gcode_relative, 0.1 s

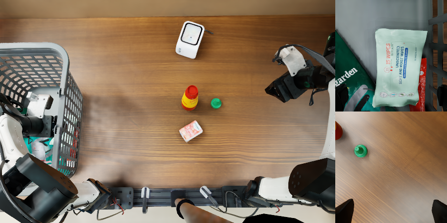R 331 -308 239, 33 26 -91, 60 -80 -1, 83. L 235 422 118, 25 -10 -96, -9 -99 8, 85. Camera 27 34 908, 31 0 -95, -1 -100 0

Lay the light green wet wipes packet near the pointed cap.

T2 G91 G1 X0.0 Y0.1 Z0.3 A0.0 B0.0 C0.0 S85.4
